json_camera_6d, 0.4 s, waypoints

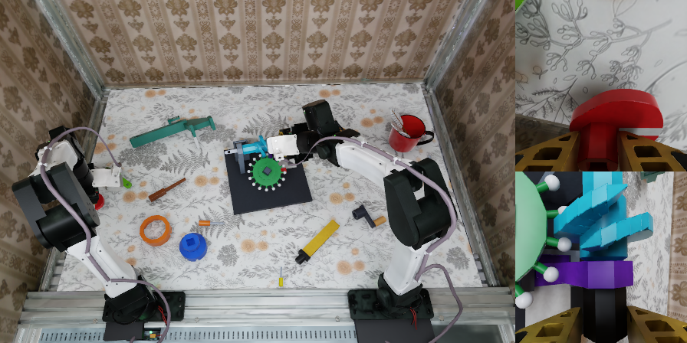R 73 -80 1017, -54 -5 84, -16 -97 -16, 27. L -474 68 1028, -15 50 85, 30 85 -44, 22. Camera 965, -2 -50 -87
{"right": {"position": [0.073, -0.080, 1.017], "rotation": [-0.825, 0.223, -0.519, -0.163, -0.974, -0.160], "gripper": 0.027}, "left": {"position": [-0.474, 0.068, 1.028], "rotation": [0.943, -0.186, 0.276, 0.296, 0.847, -0.442], "gripper": 0.022}}

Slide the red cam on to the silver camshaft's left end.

{"right": {"position": [0.073, -0.080, 1.017], "rotation": [-0.823, 0.223, -0.522, -0.163, -0.974, -0.159], "gripper": 0.025}, "left": {"position": [-0.435, 0.021, 1.008], "rotation": [0.958, -0.274, 0.090, 0.288, 0.924, -0.252], "gripper": 0.000}}
